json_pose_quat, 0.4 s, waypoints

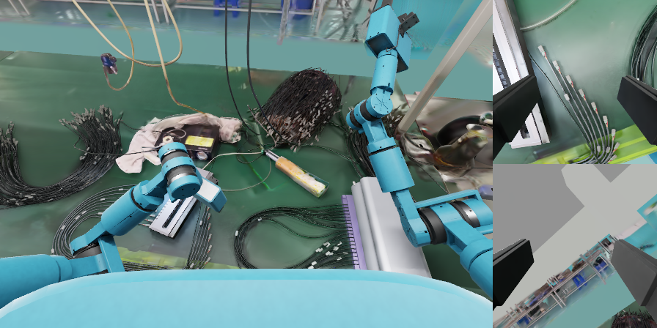R 768 -395 530, 88 -29 37, 2 -76 -65, 72. L 429 114 108, 17 -12 -98, -57 -82 0, 72. Base. Head 0 52. Camera 63 2 762, 62 0 -78, -1 -100 0
{"right": {"position": [0.768, -0.395, 0.530], "rotation": [0.187, -0.479, 0.290, -0.807], "gripper": 0.072}, "left": {"position": [0.429, 0.114, 0.108], "rotation": [0.031, 0.949, -0.297, 0.102], "gripper": 0.072}, "base": [0.000, 0.000, 0.000], "head": [0.000, 0.905]}

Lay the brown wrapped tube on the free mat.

{"left": {"position": [0.429, 0.115, 0.107]}, "base": [0.002, -0.004, -0.012], "head": [0.000, 0.904]}
